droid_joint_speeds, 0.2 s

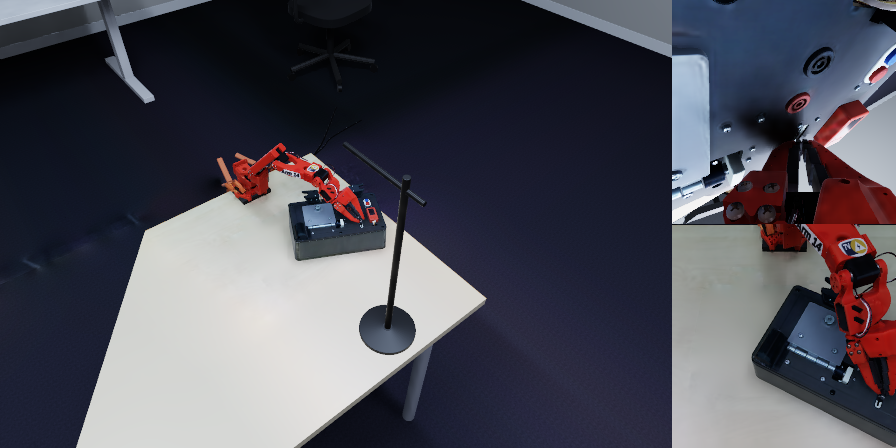R joints -21 42 -40 39 -128, 352 126 83, 70 28 -66, 11 87 48, 0. Camera 1100 -510 1074, -56 42 -71, 61 80 0

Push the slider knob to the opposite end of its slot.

[0.03, 0.06, -0.01, -0.12, -0.01, 1.00]
